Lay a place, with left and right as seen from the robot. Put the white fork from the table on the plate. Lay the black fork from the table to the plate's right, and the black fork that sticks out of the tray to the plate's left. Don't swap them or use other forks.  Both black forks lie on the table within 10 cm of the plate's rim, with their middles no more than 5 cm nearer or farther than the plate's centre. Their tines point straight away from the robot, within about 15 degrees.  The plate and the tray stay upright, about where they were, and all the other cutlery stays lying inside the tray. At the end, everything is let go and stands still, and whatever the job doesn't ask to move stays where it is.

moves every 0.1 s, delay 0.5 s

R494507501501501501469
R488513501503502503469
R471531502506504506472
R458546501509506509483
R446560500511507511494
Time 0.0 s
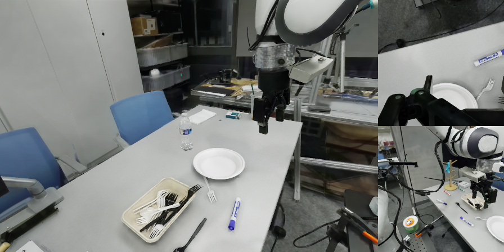C527 R555567367509600498425505435088e627456290

R440568500512508512500
R438571502513508512500
R438571505514508512500
R442565505513507511500
R447559505512506510500
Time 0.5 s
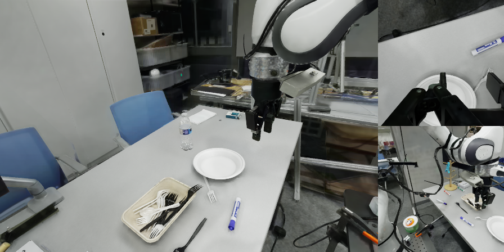C527 R547575369502600504422504438057e623457293

R459544507509505508500
R468531509507504506500
R479516510504503503500
R487506509503502502500
R492500508
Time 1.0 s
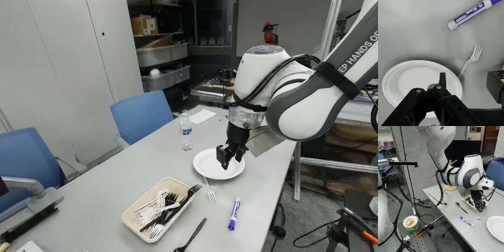C527 R525599369488597522416502445057e606462304

R495497507
R497498505
R498498504
R498499503
R499500502
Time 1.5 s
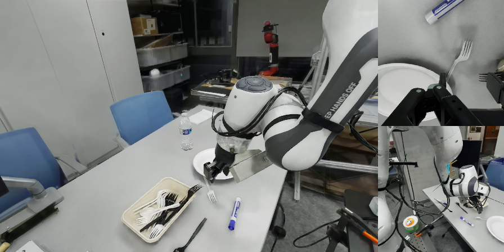C527 R516610369483595528414500449057e594469309

hold
hold
hold
hold
hold
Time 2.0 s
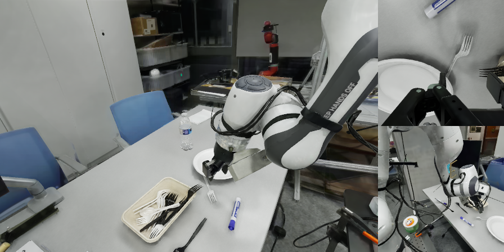C527 R515609371483594529414500449057e593469309

hold
R497508501501499501493
R495516501502498501493
R494530501504497502493
R492542501506497503500
R491546503505497503500
R490547505505497502500
R489541509503498501500
R490535512
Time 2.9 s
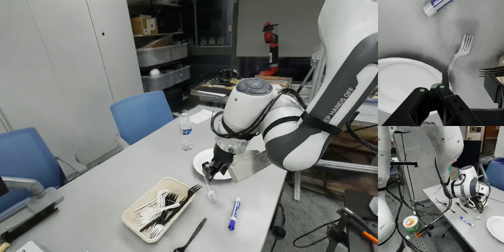C527 R515611371481593531415500448050e590471309

R492527512
R493521512
R496514509
R498510507
R499506505
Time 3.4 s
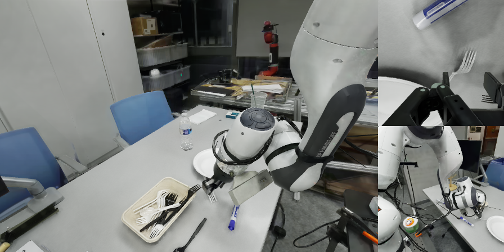C527 R513626371477591534417500445050e575482305

R500503504
R500501503
R500500503
R500500502
hold
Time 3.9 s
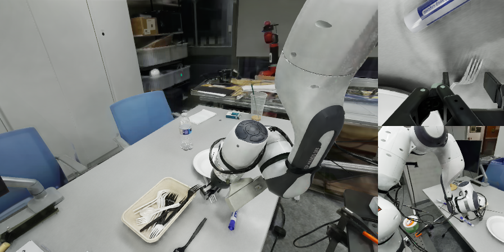C527 R511633373477591535417501444050e569489306

R501501500500500500460
R501502500500500500460
R501501500500499500460
R501501499500499499464
R501500499500499499473
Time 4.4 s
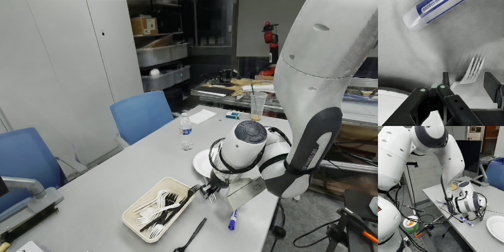C527 R511633374477591535416500445050e568490306

R501500499500500499474
R501500499500500500474
hold
R501499498500496500490
R501499497500492500490
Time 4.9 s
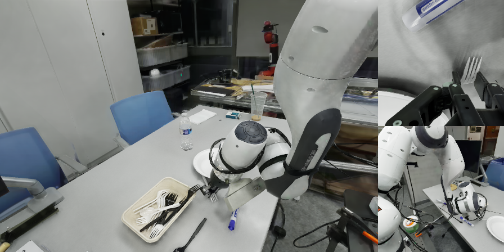C527 R511633374477591535416500445026e568490306

R502498494500485500490
R503498492499479500490
R505497490499476500490
R506495490499475500490
R506490490499479500490
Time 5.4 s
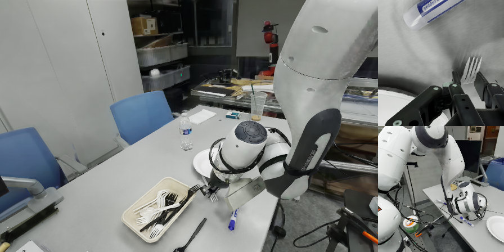C527 R510633374477591535417501444026e568490307

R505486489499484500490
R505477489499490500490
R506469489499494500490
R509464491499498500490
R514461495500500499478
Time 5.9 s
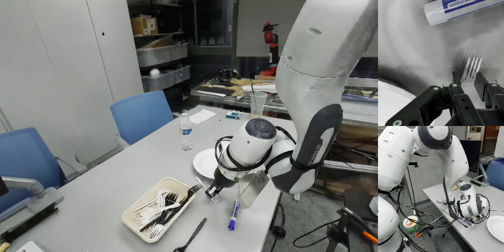C527 R511633373469591529434501425026e570490312

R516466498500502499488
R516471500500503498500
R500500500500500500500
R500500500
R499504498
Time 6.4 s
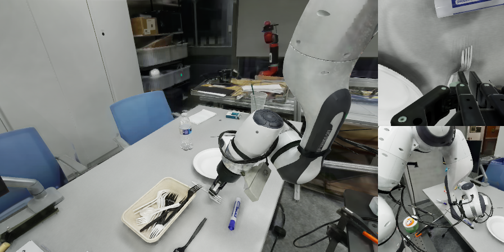C527 R511627371465590524442499418008e576486316

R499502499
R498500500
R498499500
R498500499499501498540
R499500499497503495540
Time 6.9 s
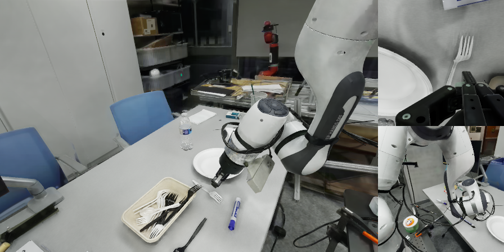C527 R513622372464590525441499419000e582480317

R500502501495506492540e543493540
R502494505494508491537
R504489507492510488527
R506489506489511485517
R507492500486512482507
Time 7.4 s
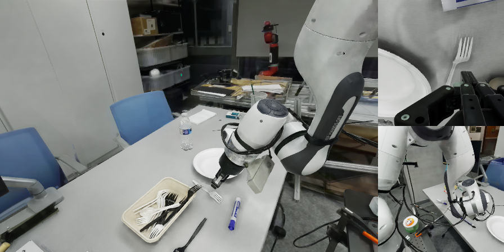C527 R513623371465591524442499419008e583480319

R505495496487510484500
R502498495489508487500
R501502496492505492500
R501505497495503495500
R502506498497502497500
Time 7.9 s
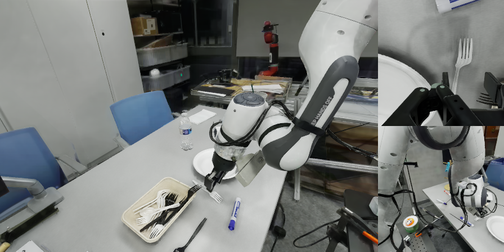C527 R513623373480596517433499426051e596479331

R503505498498501498500
R503503499498501498500
R503501499
R502500500
hold
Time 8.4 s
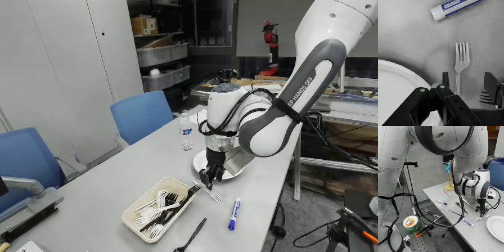C527 R513621372492599509427500431050e599480333

hold
hold
hold
hold
hold
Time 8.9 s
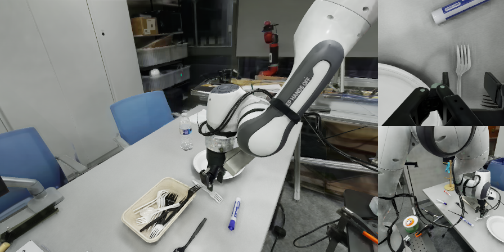C527 R514622372494600507427500432050e599480334

R498507500499500499500
R497514500
R496523500
R496530501
R496530502
R496529504
R496522505
R496515504503500501500
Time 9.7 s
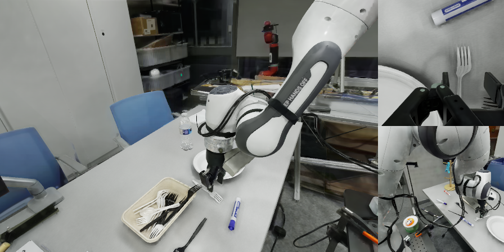C527 R514623372495600506427500432050e599482335

R496509504504501501500
R496504505504501501500
R496502505504501501500
R497501504504501502500
R497502504504501501460
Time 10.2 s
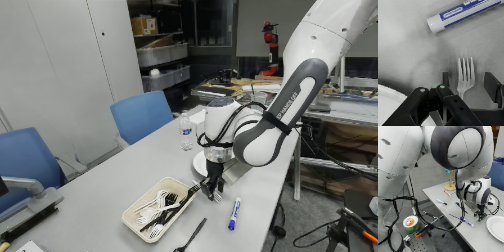C527 R514633371497600502427499432050e596487339

R498502503503501501460
R499501501502500501460
R499500500501500501464
R501500500501500500474
R502500500500500500479
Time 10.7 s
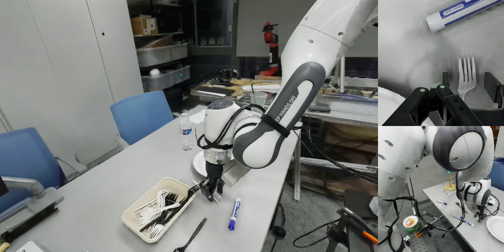C527 R514634371496600503427499432048e595488340

R502500500500500500479
R502500500500500500479
R502500500
R502500499
R502500499
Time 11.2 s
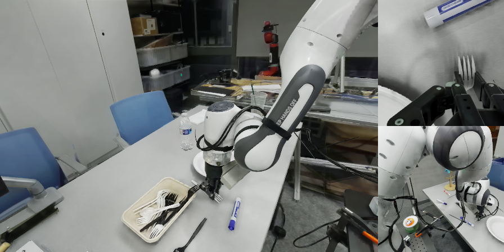C527 R513634372495600505426500432021e594489339

R502500499
R502500499
R502500499
R502500499
R502500499
R502500499
R503491498
R503482498
R503459498500508500490
R503437498500516500490
R508435519499527500490
R515441538499535499490
R519467558499540499490
R519491571498542500490
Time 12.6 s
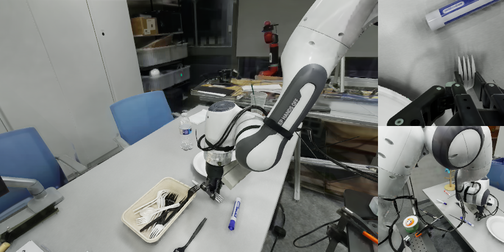C527 R514633372495600506426500433021e595487338

R513509570497539500490
R507519565496535500490
R498520548496527501490
R492518534496520501490e485527518
R488512518496513500490e486520511
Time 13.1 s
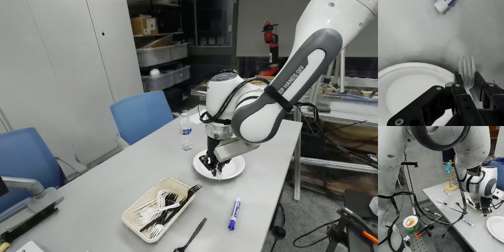C527 R518615384497599510407501463021e600479332

R487506508497507500490
R487502501497504499490
R489500499497502499490
R491501499497502499490
R493501500497502500490
